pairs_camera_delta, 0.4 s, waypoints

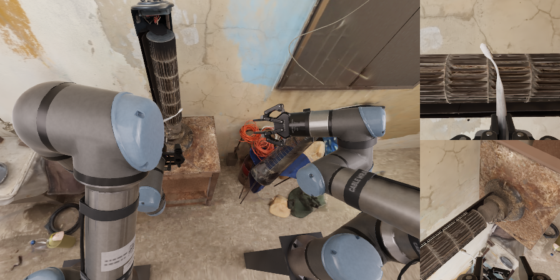R 165 -47 650, -77 -1 63, 11 98 14, 40. L -188 -69 708, -3 -79 61, -9 61 79, 10. Camera 1303, 7 -54 -84

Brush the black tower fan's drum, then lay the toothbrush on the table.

R: position x=+4 y=-2 z=-4 rotation rx=+0.6 ry=+0.3 rz=-0.8 grip=-1 | L: position x=-6 y=-1 z=-1 rotation rx=+2.0 ry=+0.7 rz=-0.9 grip=-10
